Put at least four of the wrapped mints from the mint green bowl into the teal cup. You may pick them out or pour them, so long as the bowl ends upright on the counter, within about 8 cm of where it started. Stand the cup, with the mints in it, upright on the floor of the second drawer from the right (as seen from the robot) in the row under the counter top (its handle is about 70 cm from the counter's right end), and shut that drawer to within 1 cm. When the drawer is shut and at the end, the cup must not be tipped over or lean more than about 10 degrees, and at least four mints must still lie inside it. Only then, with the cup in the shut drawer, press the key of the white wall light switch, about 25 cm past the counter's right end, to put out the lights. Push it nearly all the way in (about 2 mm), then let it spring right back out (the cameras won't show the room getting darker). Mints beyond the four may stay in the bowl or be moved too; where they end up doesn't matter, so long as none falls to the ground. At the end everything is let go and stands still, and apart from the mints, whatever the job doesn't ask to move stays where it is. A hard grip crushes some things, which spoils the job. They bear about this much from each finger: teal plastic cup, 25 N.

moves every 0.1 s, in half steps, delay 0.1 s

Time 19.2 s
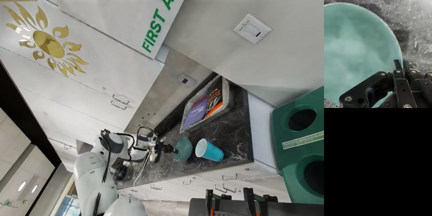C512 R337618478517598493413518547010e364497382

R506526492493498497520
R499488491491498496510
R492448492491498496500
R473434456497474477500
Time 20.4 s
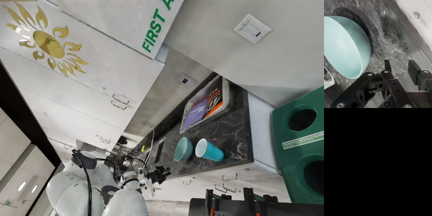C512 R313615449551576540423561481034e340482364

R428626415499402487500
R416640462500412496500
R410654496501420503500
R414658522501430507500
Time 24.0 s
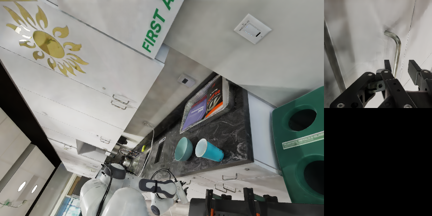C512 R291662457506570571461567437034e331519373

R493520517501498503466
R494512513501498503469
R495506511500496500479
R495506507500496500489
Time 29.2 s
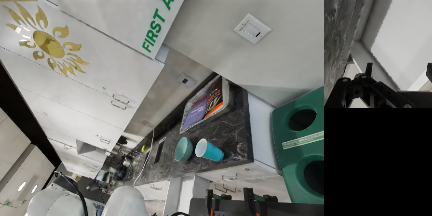C512 R277615395519563575506576435083e328473342

R741394527482510446500
R736396528479514452500
R735398525477518457500
R734404522473522462500
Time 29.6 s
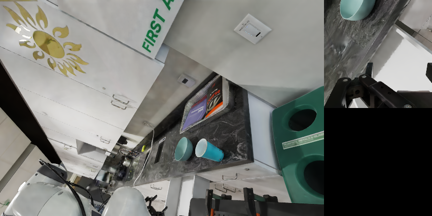C512 R307602403539561569519568429083e342461339

R732412517471526466500
R733436509464530472500
R735460501458534476500
R729502490449536478500
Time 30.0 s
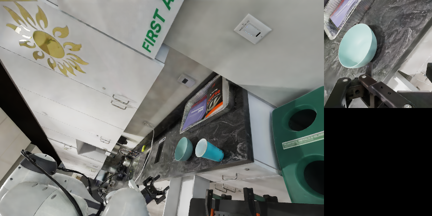C512 R338591411558560555519556419083e354454335

R722536480440538483500
R705576469431538488500
R690606464427538493500
R659626464429532498500
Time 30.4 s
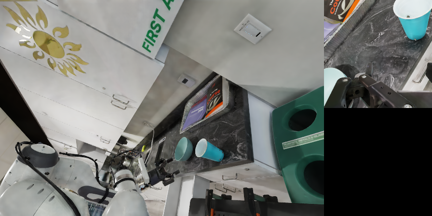C512 R371594412572564527506532406083e362454340

R636636467434528502500
R604626471453520504500
R580612476470512504500
R544576478483506504500
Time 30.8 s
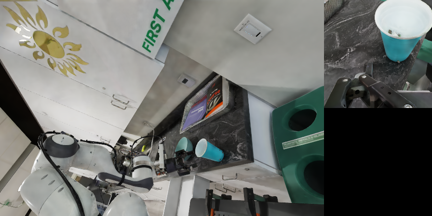C512 R394613409575566497492505400083e364463357

R521542483489500504500
R504514486492498503500
R500500489494498504500
R501496487496498505500
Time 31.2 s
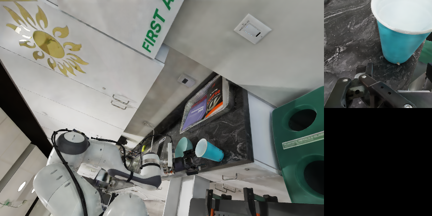C512 R396618409575566495491502400083e364468363

R501498483494498504500
R501498483
R502498481
R503496484
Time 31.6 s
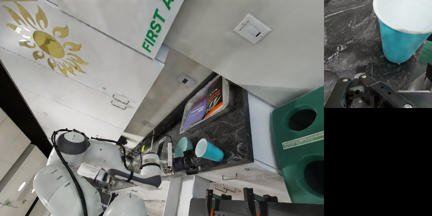C512 R396619409575566495493501400083e365468362

R501494487
R499492493
R497494497
R496496498
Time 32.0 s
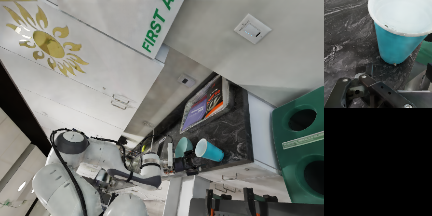C512 R397618407574567494493499400083e365467362

hold
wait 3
R521504496
R540504493
R558504492
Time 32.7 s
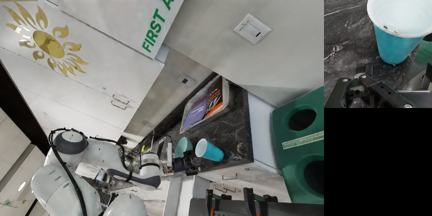C512 R397618407574567494492499400083e366467361

R571504496
R568502499
R560500502
R547498503
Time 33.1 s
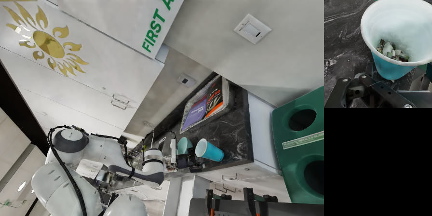C512 R406619405574567492490499400083e369467362

R537496505
R528484506
R522474505
R519466506
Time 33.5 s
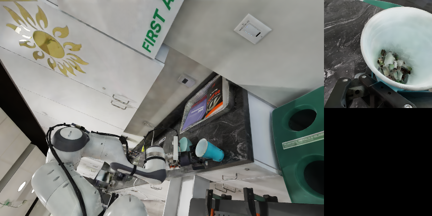C512 R411618404574567492490499401083e371466362

R519462506
R520458504
R518454503
R516440503
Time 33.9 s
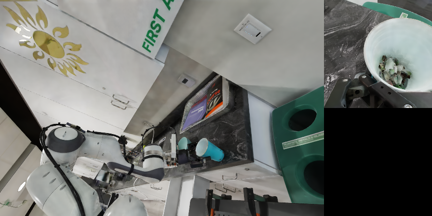C512 R412614405573568492491499400083e372463358

R513426501
R509408499
R506394496
R498378495
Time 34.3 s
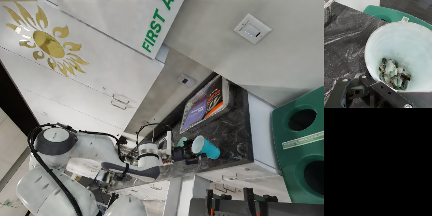C512 R413604406573568494492500400083e374457350

R488368493
R488398493
R493432491
R498464488
